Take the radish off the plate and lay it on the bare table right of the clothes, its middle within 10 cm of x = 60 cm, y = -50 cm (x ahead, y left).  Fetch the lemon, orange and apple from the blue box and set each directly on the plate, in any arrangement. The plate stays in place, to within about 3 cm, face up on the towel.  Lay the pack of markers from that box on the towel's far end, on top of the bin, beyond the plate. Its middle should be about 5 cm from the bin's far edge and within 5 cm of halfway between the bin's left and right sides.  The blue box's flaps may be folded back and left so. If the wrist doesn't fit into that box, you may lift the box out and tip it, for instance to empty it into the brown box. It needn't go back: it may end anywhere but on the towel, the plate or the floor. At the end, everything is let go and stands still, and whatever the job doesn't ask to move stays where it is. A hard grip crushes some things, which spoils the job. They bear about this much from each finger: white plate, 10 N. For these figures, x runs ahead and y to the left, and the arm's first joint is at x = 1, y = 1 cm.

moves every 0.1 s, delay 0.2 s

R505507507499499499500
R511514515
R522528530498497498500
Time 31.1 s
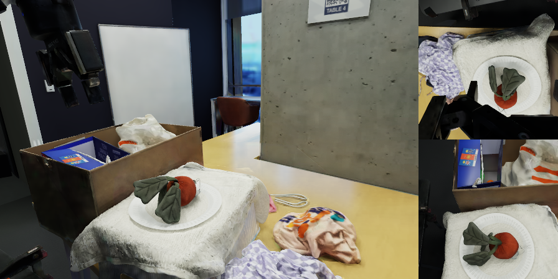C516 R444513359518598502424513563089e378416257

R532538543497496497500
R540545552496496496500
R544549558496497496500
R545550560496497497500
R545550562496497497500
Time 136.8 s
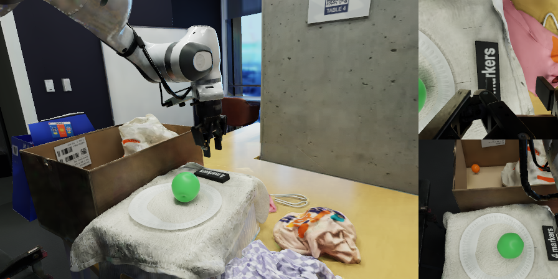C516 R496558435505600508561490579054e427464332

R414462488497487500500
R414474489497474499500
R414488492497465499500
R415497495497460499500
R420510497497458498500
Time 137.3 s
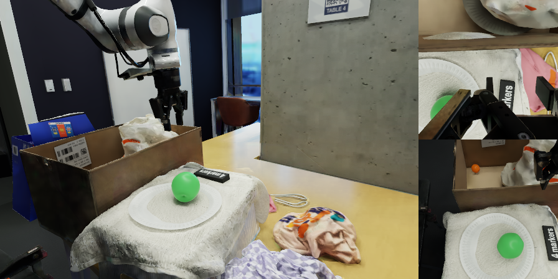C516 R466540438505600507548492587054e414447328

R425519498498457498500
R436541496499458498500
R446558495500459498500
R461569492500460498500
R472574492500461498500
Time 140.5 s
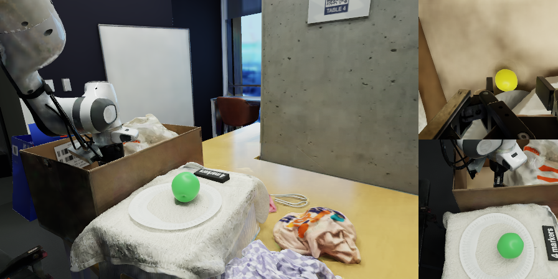C516 R420593436501600503425499566054e410460338

R505535505497497503500
R506540509498497503500
R507541513499498503500
R506535516
R505530518501499501500
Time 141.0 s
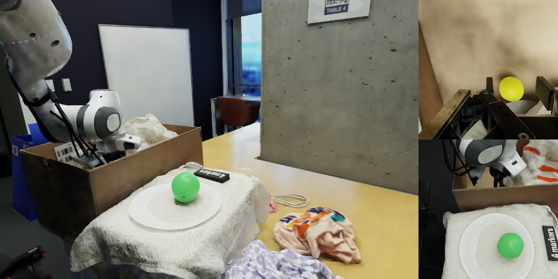C516 R421600434499600501423499563054e412464339

R504524518502500500500
R504521518
R504519516503500499500
R504517515
R504514512
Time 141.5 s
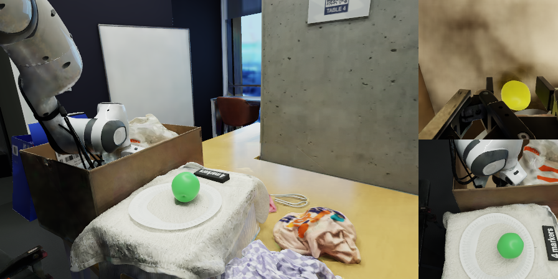C516 R422609436497600502422497563054e413472342

R504512511
R504509510
R504508509
R504507509
R504507508
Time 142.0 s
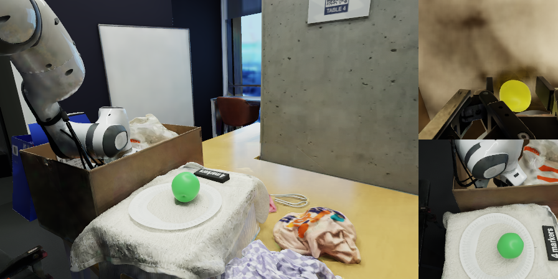C516 R422611438497600503423496563054e413474343

R503507508
R503507507
R503506506
R502505504
R501502503
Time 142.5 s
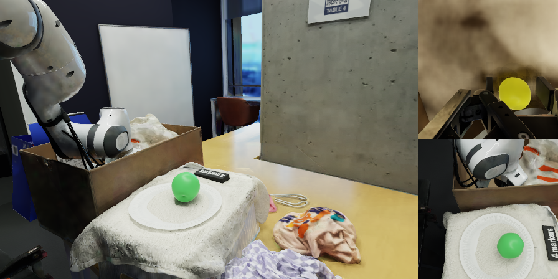C516 R423612439497600504423495563054e414476343

hold
hold
R502499499
R502499497
R502499497
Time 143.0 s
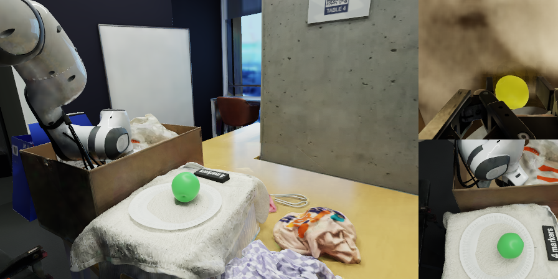C516 R423613441497600504422495563054e413478343

R502499497
R501499497
R501499498
hold
hold
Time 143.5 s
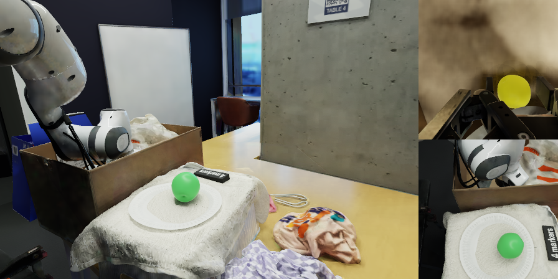C516 R423613440498600504422496562054e413478344

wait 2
R499499499500500500460
R499499499500500500460
R499499499500500500460
R499499499500500500460
R499499499500500500462
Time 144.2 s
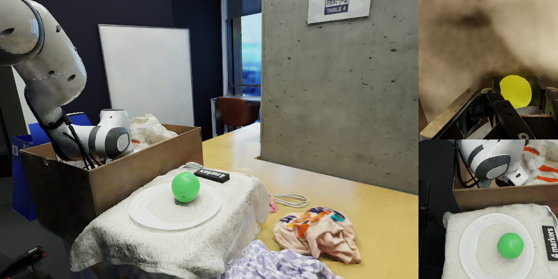C516 R424613440498600503422497563039e413478344

R499499499500500500462
R499499499500500500462
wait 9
R499499497
R499499496499500501490
R497499494498500501490
R496498492497500502490
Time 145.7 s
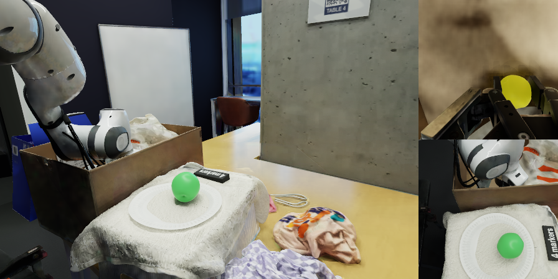C516 R423613440498600503422497563038e413477343

R495498491496500502490
R493498491496500503490
R493498492497500503490
R492498493498500503490
R492498495498500503490
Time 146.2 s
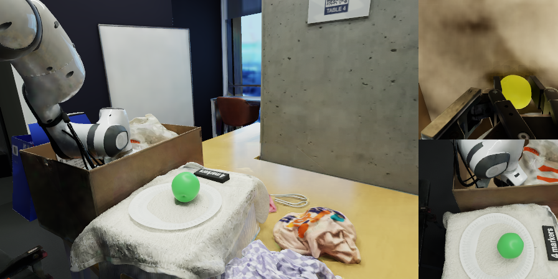C516 R423612437498600499422499563038e413476343

R493498496499500503490
R494498498499500503490
R494499499
R494491500
R494482500
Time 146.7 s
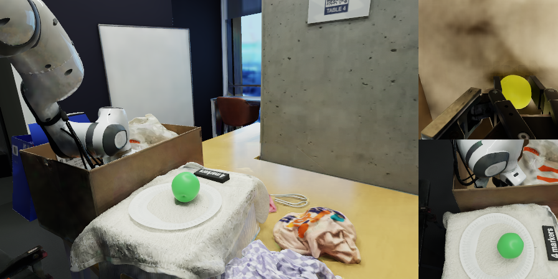C516 R422612435498600498422500562038e413474343

R494465499
R495451497
R496434494500500502490
R497423491500499501490
R498414489499498500490
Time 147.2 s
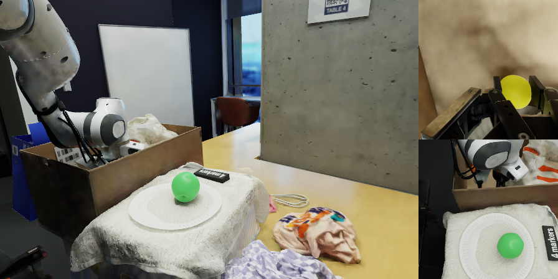C516 R421603436498600498421500562038e412468341

R498409487499498500490
R498408486499497499490
R498408486499496499490
R502414484499495499490
R505420483499495500490
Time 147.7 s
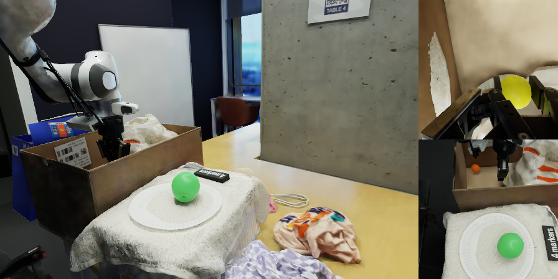C516 R422570434503600497420504560038e409449331

R516436476499495500490
R526449470499495501490
R539470459499495501490
R549484451500495501490
R555497445500495501490
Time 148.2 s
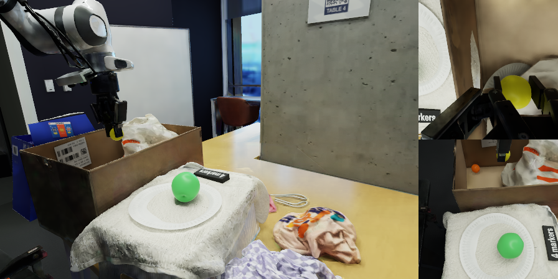C516 R428541427508600495419510558038e406434319

R557504444501495501490
R552514447503495501490
R546521450503495501490
R536534455504495501490
R528544459504496501490
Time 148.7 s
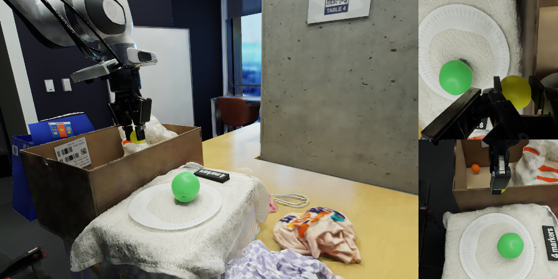C516 R451541404509599491418513555038e409427307

R520551467504496501490
R516554473504496501490
R512548486504496500490
R510543497504496499490
R508538507504496499490
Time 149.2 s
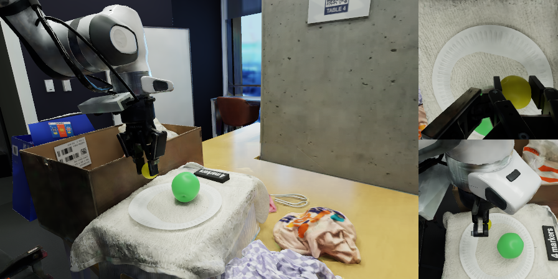C516 R460557386508599491417512555038e412426303

R508536512504496499490
R508531514503497499490
R508528515503498499490
R508521515503499499490
R508516516504499499490
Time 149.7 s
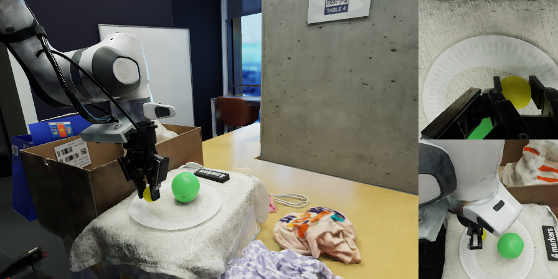C516 R460570383508599491416511553038e415429306

R509511517504499499490
R509508517504499499490
R509506516503498499522
R508506516503498499522
R508506516503498499522
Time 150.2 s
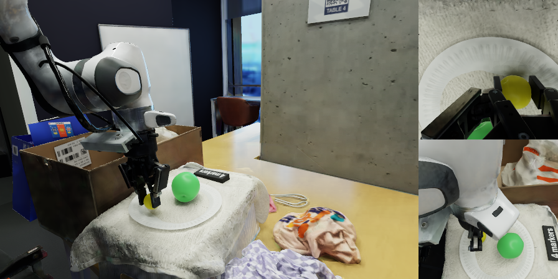C516 R460573382507599492416511553038e416430308

R508506516503498499515
R508505514503499499505
R506505511
R504503507
R503501503
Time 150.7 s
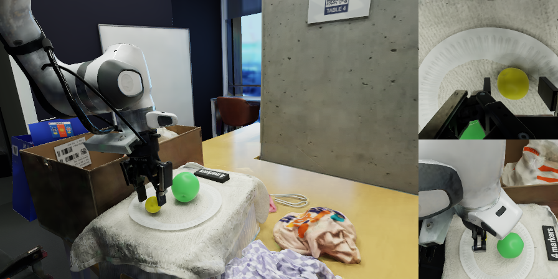C516 R461574385508599494416510553060e417431309

hold
R500498499
R500498498
R499498498
R499498498
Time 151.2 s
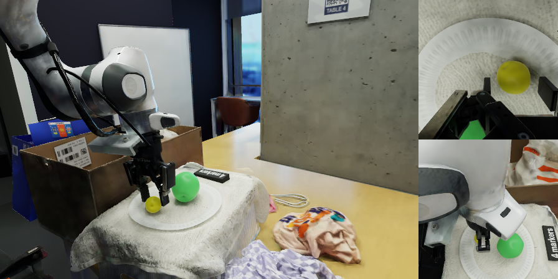C516 R462575387509599495416510553060e418433311

R499498498
R499498498
R499498498
R499498498
R499498498
R499498498
R499498498
R499499498
R498499498
R498500498
R498500498
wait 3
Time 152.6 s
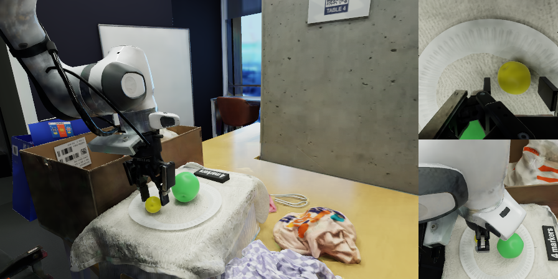C516 R462575387509599495416510553060e418432310

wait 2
R499493501
R499486501
R498467501
R497451500
R490435504
R483425509
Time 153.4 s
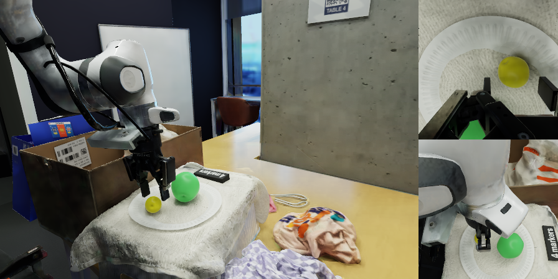C516 R463570387510599496415511552060e416430308

R466427522498501502500
R452433535498502503500
R441453543495511508500
R435472547491521512500
R431490552489528515500
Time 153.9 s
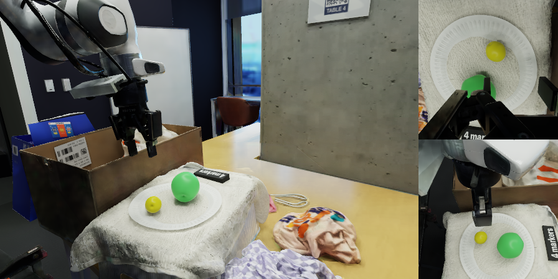C516 R454544393510599495415511552060e408423300

R429501558487531516500
R428512562486532517500
R427518563486532518500
R429529559485533518500
R432537555485535519500
